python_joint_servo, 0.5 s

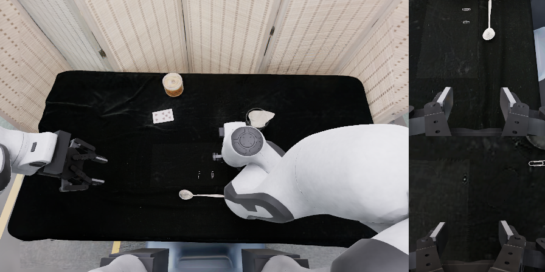R joints 28 4 -10 -160 -28 175 -3, 384 -97 76, 20 1 -98, 7 -100 1, 54. L joints -7 -39 36 -162 -10 118 69, 295 290 239, 2 -53 -85, -100 -3 0, 51. Camera 128 -13 849, 41 1 -91, 0 -100 -1
right.servo_j([0.487, 0.070, -0.173, -2.799, -0.486, 3.049, -0.056])
right.gripper.move(0.054)
left.servo_j([-0.125, -0.672, 0.631, -2.822, -0.171, 2.052, 1.209])
left.gripper.move(0.051)

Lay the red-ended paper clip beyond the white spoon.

right.servo_j([1.128, 0.364, -1.076, -2.756, -0.994, 3.498, 0.311])
right.gripper.move(0.055)
